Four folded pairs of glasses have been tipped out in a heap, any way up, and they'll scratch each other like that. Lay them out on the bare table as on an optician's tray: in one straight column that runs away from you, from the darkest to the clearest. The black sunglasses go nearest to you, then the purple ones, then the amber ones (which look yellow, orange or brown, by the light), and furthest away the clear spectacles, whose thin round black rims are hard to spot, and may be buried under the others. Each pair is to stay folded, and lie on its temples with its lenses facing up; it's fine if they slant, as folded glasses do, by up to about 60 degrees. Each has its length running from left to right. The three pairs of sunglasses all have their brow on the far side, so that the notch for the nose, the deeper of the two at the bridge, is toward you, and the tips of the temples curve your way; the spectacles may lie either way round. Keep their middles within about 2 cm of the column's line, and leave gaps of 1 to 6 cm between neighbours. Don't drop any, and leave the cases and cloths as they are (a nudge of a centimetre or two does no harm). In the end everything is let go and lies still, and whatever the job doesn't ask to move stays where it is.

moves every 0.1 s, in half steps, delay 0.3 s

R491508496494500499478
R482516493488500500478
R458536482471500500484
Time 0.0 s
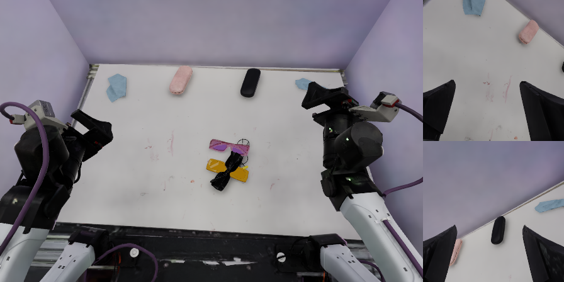C560 R573616356521485597583555491086 L421633336483535592584457532085

R441548473461502498500
R421562463444506497500
R415572456434512497500
R414588450423516495500
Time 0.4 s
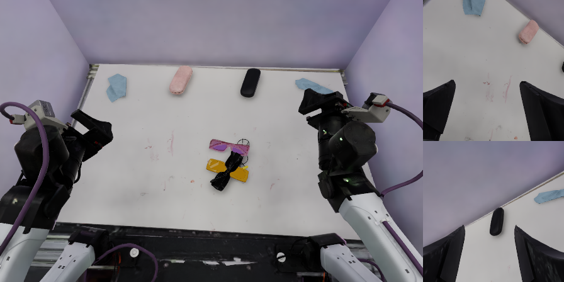C560 R566623355517497598584553487064 L421633336483535592584457532085

R420610447417520493500
R426620440412522489500
R429620435414522489500
R429612431414522491500
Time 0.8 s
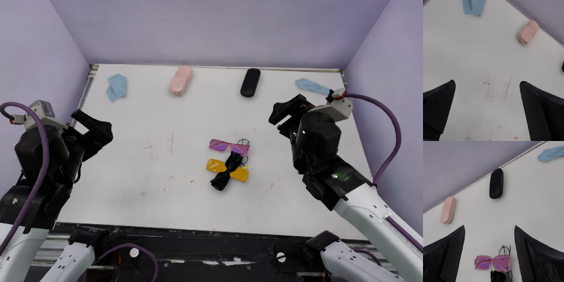C560 R546632349514528595586545474064 L421633336483535592584457532085

R428608427416522491500
R424602426416520491500
R416600421417516493500
R425588423422514496500
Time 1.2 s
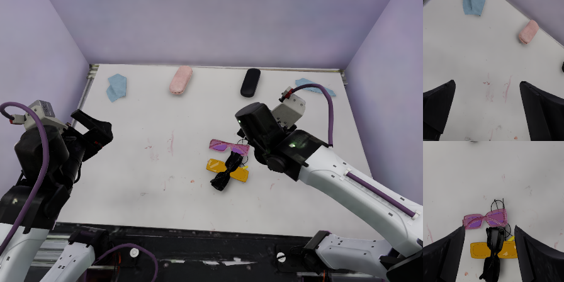C560 R530650342520564574586525456064 L421633336483535592584457532085

R434576426428512496500
R455550438444512497500
R467530450458510496500
R488510460473506497500
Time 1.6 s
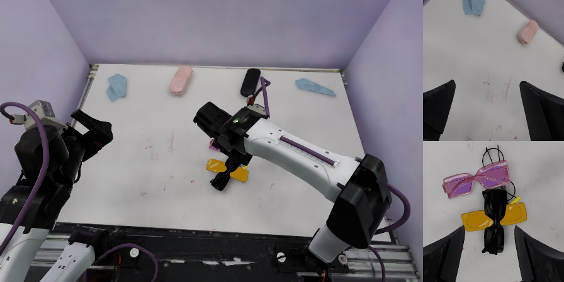C560 R515666335525586545584503447064 L421633336483535592584457532085

R498496472485504497500
R506490480491504496500
R507488486495504495500
R506488489497502496500
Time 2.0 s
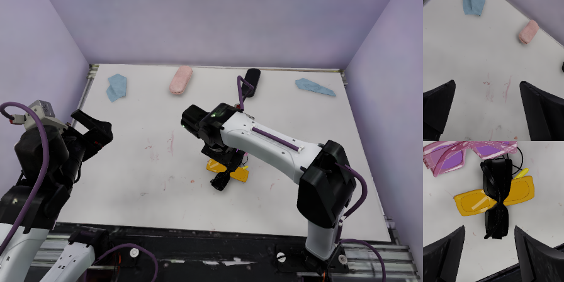C560 R510672330526592530583495445064 L421633336483535592584457532085

R506490491
R504492491
R503494495
R502496498
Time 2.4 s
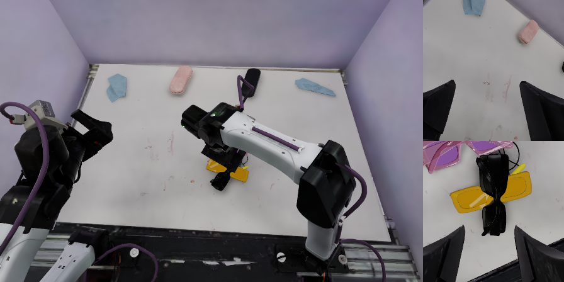C560 R510671329526592528583494444064 L421633336483535592584457532085

hold
hold
hold
hold
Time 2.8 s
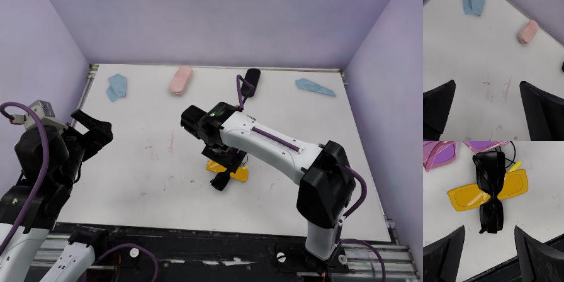C560 R511670328527592527582492444064 L421633336483535592584457532085

R497508495498500502500
R493516487495500505500
R485536468491500514500
R477556450486498521500
R477562446484498524500
R469548457490500529500
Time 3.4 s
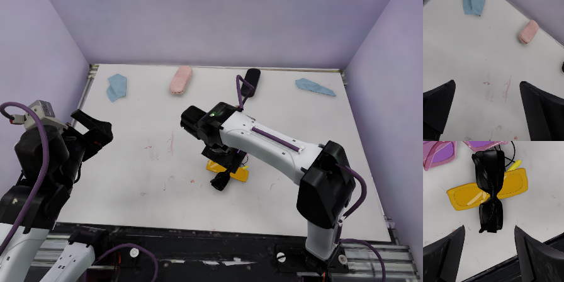C560 R510671327526593526582492444064 L421633336483535592584457532085

R470530482497500527500
R479522496502502522500
R485524505503500516500
R492528510504500511500
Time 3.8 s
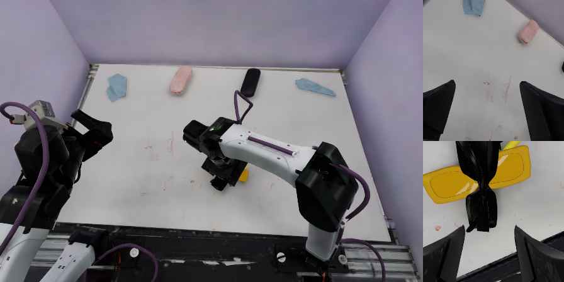C560 R509681319521596518583492445064 L421633336483535592584457532085

R498536511502500510500
R502544512502500508500
R504544511
R507542513
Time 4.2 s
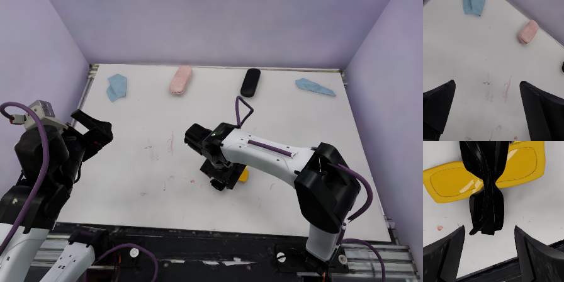C560 R507685319516597519583496445064 L421633336483535592584457532085

R507536513
R508534511
R509526506
R511522504
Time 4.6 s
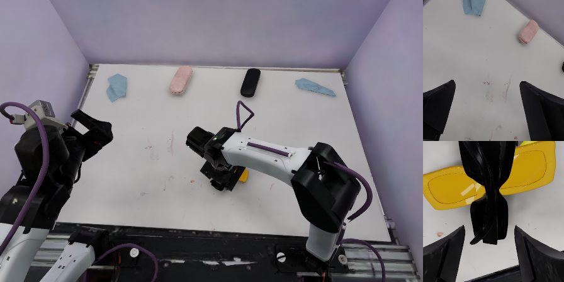C560 R507689320514597520583499444064 L421633336483535592584457532085

R511518502
R513518502
R513516502
R513516502
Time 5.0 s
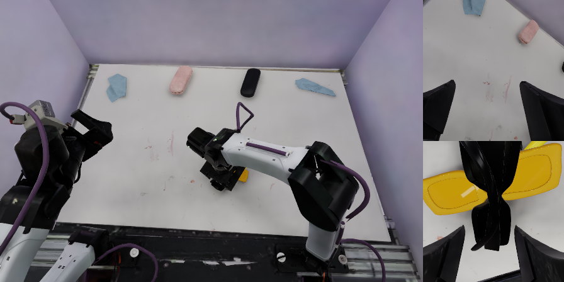C560 R507690320514597520583500444064 L421633336483535592584457532085

R511514502
R506510501
R502506500
hold
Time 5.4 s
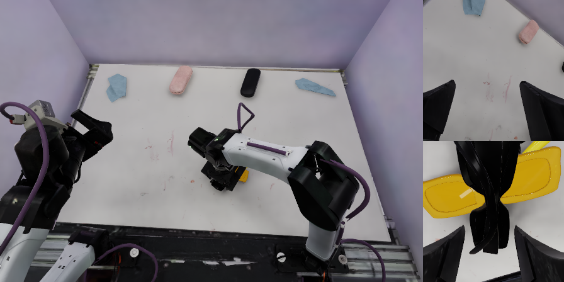C560 R508692321514597519583499444064 L421633336483535592584457532085

hold
hold
hold
R500498500500502498460
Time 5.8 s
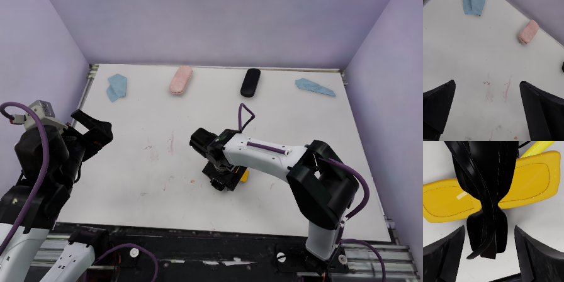C560 R508692321514597519584499445064 L421633336483535592584457532085

R500498500500500498460
R500498500500500500460
R498498500502500500460
R498498500502500500460
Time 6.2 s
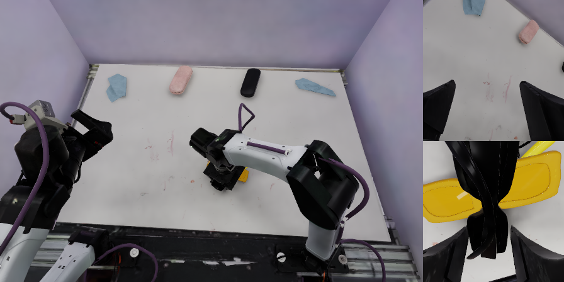C560 R508692321514597519584499445045 L421633336483535592584457532085

R498498500500500500460
R498490502
R498480502
R498450502
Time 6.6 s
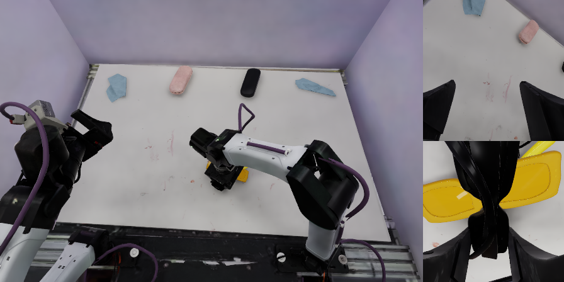C560 R508692321514597519584499445045 L421633336483535592584457532085

R499420504
R497408505
R500408502
R505430497
R507448496
R505464497
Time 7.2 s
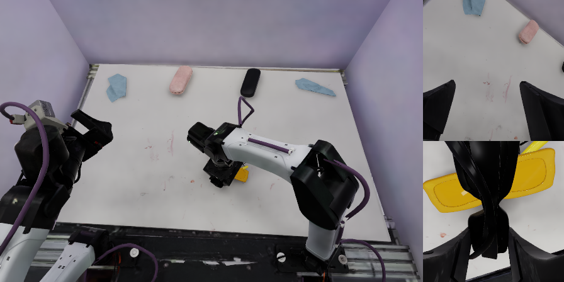C560 R507685322514597518584498445045 L421633336483535592584457532085

R502468500
R498468502505502505490
R497468505505500505490
R497472505505500505490
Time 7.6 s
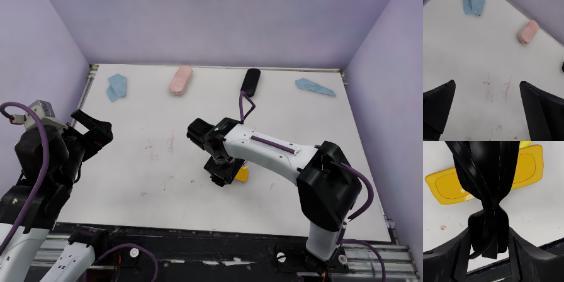C560 R508682321516597517584495445045 L421633336483535592584457532085

R497478505505500505490
R498490502
hold
R502506500
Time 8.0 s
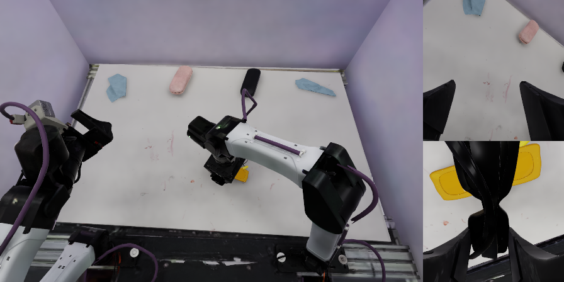C560 R508678321514597519584499445045 L421633336483535592584457532085

R500506500
R500506500
R500506502
R500506502
R500506500
R500506500
R500506500
R500506502
R498502498501498506490
R494498499503498514490
R486486493505492534490 L512504500498506492486
R477470488509488553490 L525510501497510484486
R463448487514482579490 L557524501491524465490
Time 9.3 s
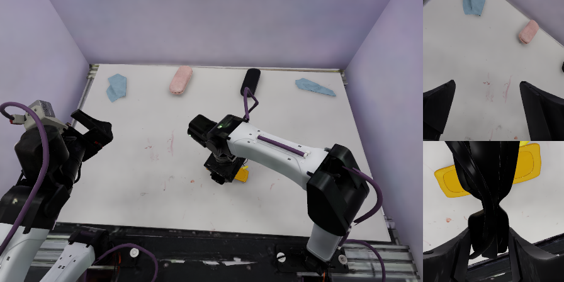C560 R508678321513597519584500445045 L421633336483535592584457532085

R445434489520476598490 L586536499485534446500
R431432492523472610490 L618552498476548425500
R421430492524468616490 L642562495474558411500
R413422493526466619490 L658560494471566400500
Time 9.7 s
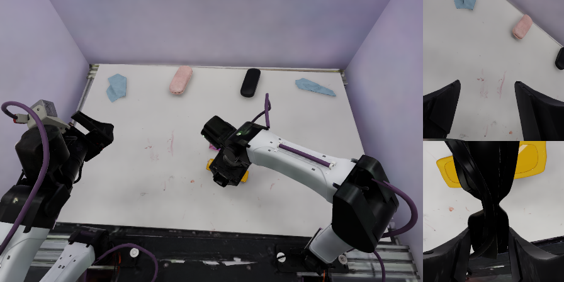C560 R508675318487596523582524448045 L426634336494537593582449526072

R409412492529464621490 L666544494476568395500
R410400490532462624490 L669524496481568389500
R414386489534462628490 L669508496487568388500
R424380489535466621490 L658494496492564393500
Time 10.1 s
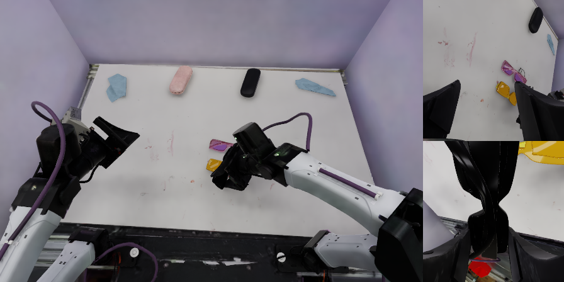C560 R503671315443578526565562457045 L446649335535549580561424520072

R434378489536468615490 L646470495500560400500
R448390486532472598490 L614446499509548416500
R464400483527476584490 L589442498514540430500
R478410480526480566490 L560442494516528448500
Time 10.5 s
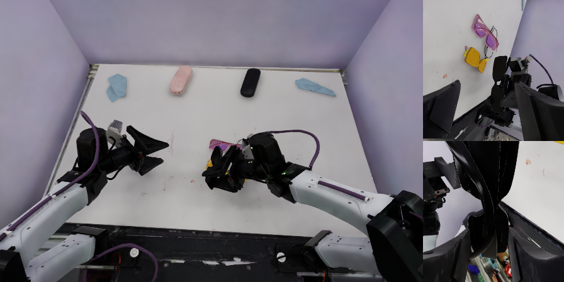C560 R494665315413543524535588468045 L467663335572538558527408527072

R488418480524484548490 L533440491519518465500
R494430481521486534490 L513434491522510477500
R498446482517488523490 L507446493520506486500
R500464482511490516490 L504466491513506491500
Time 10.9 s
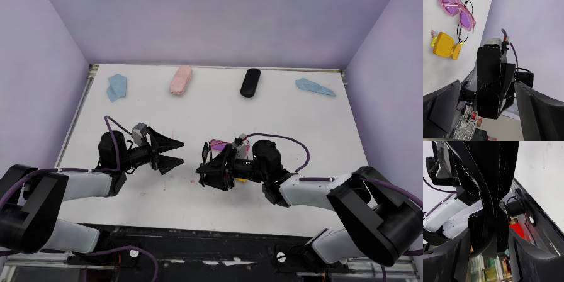C560 R489659315404517522511596473045 L477662336586519547506404528072

R501476484508492511490 L502476491507504494500
R502484487508494509490 L502484491505504497500
R500488492505496505490 L501490494
R499492494505498503490 L501494496
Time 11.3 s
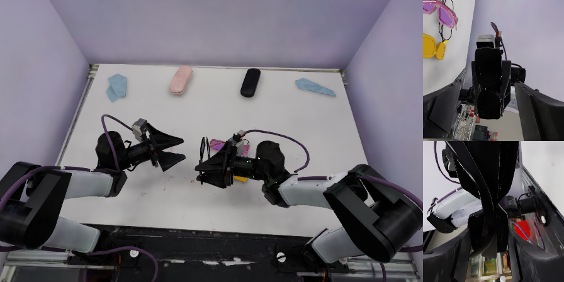C560 R489654314402509519504597478045 L478657336588511547501402521072

hold
hold
hold
hold
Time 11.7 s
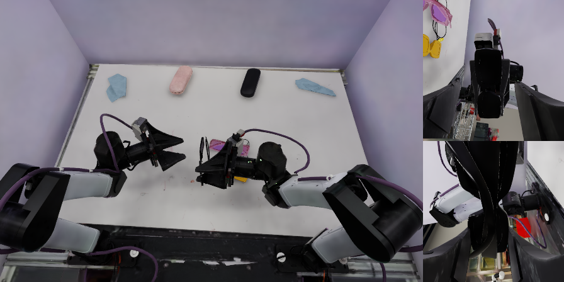C560 R489652313402506518502598481045 L478655335589509546500402519072

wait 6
L510502500
L520502500
L547500501
L564498505
L570498512500494500500
L566496523500490500500
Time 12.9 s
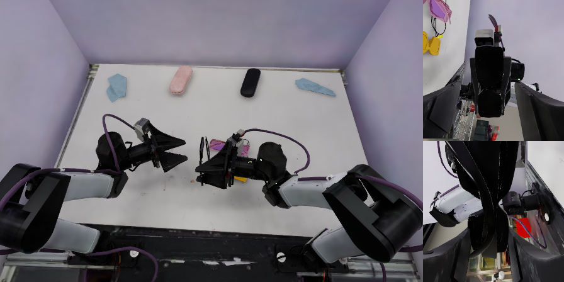C560 R489652313402506518502598480045 L481655333590510543501402519072

L546496535502486500500
L532494536502486500500
L515494536502488500500
L507492533502490498500
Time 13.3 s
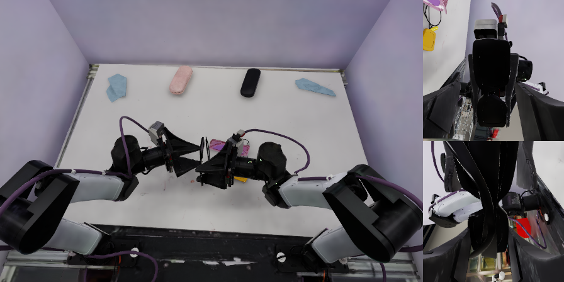C560 R489652313402506518503598480045 L492656330591511540503402519072

L504494530502492498500
L505496525502494498500
L505496524502494500500
L505492524502494498500
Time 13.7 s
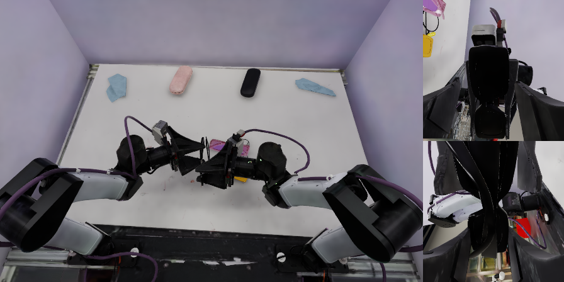C560 R489652313402506518503598480045 L493656331590511543503402519072

L504490520504494497460
L503494514502496498460
L499498506502498500460
L501496504502500500460
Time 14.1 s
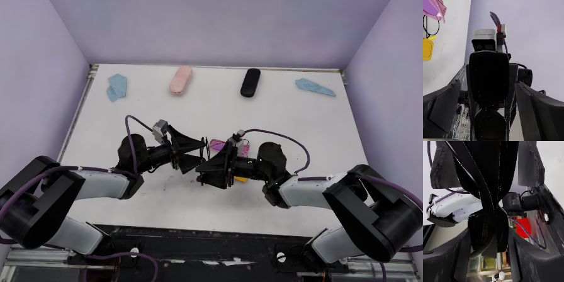C560 R489652313402506518503598480045 L494656334589511545502402519062

L501496504502500500460
L500496502502500500460
L500496502
L500496502
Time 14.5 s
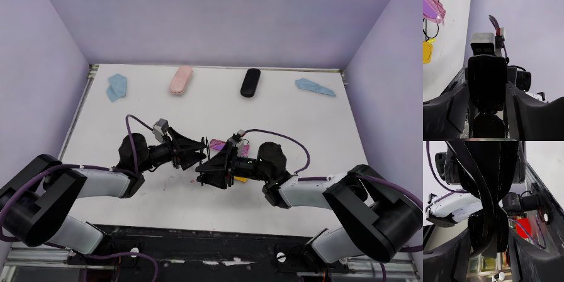C560 R489652313402507518503598480045 L494656334589511545502402520045

L500496502
L500496502
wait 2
R500498500500498502525
R500498500500498500525
R500498500500498500524
L499504496
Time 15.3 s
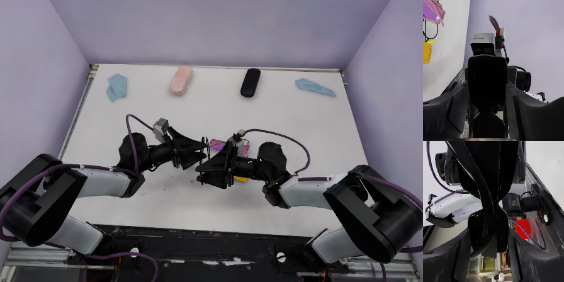C560 R489652314402506519503598480045 L494656334589511545502402519045

L496508493
L496508493
L497508495
L498508492
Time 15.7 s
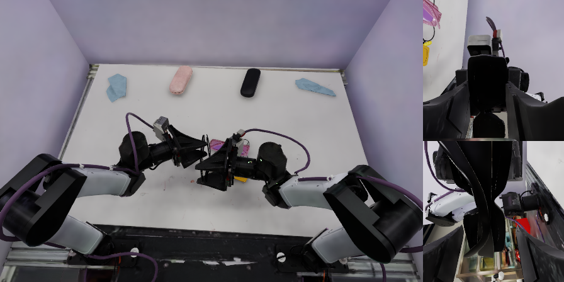C560 R489652313402506518502598481068 L494654335589509545501402518045

L498508492
R504502501 L498508492
R510500500 L497506495
R528500498 L493504497
R542500497 L491500498
R560506502503498495500 L483502495502502502490
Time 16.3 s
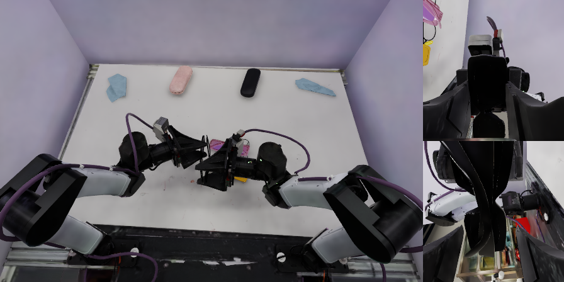C560 R489652313402506517503598481068 L494655335589510545502402519045

R567518498504494491500 L473500497507504505490
R561532510516480476500 L463504491519514514490
R552544516523470465500 L462506483533526524490
R539554533538454447495 L465516468549542539490
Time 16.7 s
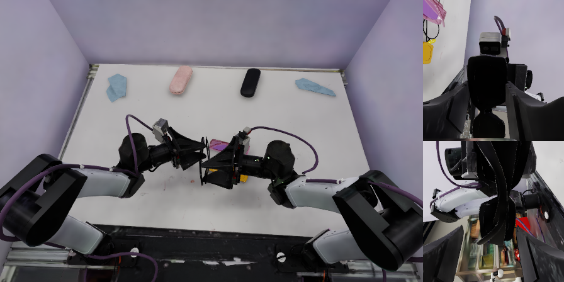C560 R496649315402505518502599484068 L493657335588512545502402520045

R531558543548444437495 L469528459561554551490
R533578542552436426500 L472532455572564561490
R539604543552430414500 L472536453576568564490
R548614547558424404500 L466544446575570568490
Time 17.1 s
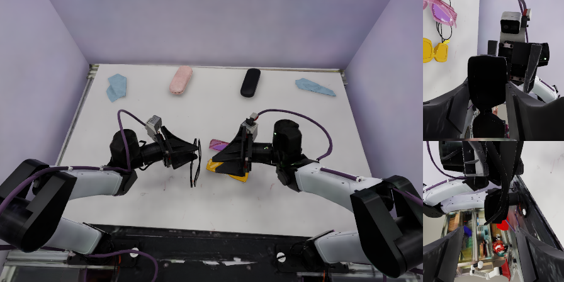C560 R501650323402518510518598506064 L487659333591517538517402502045

R558610555569418396500 L461554441574570571490
R565610558576412391500 L457558437572572571490
R572610551574408385500 L454556436574574573490
R573610538570408384500 L455552438576574574490
